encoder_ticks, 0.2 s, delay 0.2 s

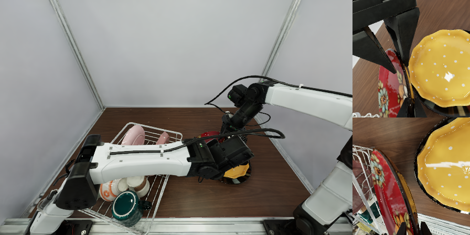R joints 24 100 88 -72 -29 38, 280 -189 166, -10 48 -87, -24 -86 -44, 15. L joints -79 135 124 -38 -41 1, 222 -158 165, 73 -36 -58, -67 -55 -50, 5. Camera -87 6 582, 77 0 -63, 0 -100 0
2321,3182,3045,1233,1721,2475,15,1149,3583,3455,1618,1586,2065,5

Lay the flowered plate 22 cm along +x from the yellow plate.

2320,3157,3027,1245,1724,2477,13,1149,3583,3455,1618,1586,2065,0
